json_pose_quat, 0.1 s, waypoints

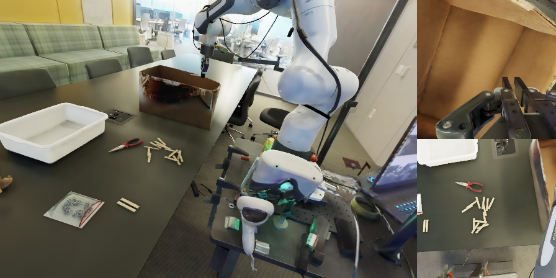R 542 -459 309, 1 1 -100, -52 85 1, 9. Camera 89 662 599, 25 -82 -51, -91 -38 16
{"arm": {"position": [0.542, -0.459, 0.309], "rotation": [0.006, -0.272, 0.962, 0.005], "gripper": 0.009}}

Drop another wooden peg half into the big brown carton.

{"arm": {"position": [0.547, -0.475, 0.309], "rotation": [0.000, -0.257, 0.966, 0.002], "gripper": 0.000}}
